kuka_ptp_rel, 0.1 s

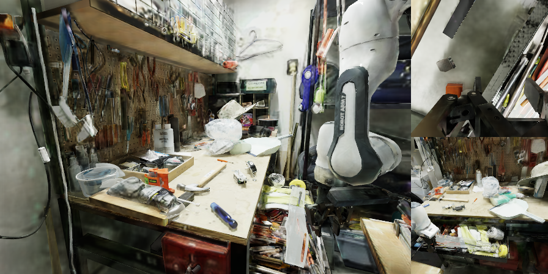R joints -32 21 -2 -166 -2 188 25, 255 -174 -124, -2 0 -100, 84 54 -1, 56. Camera 321 485 291, 47 -86 -19, -88 -47 -2

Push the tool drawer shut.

PTP_REL {A1 0.87, A2 0.98, A3 -2.26, A4 -0.01, A5 -3.56, A6 1.05, A7 -6.36}
GRIP(87.4)
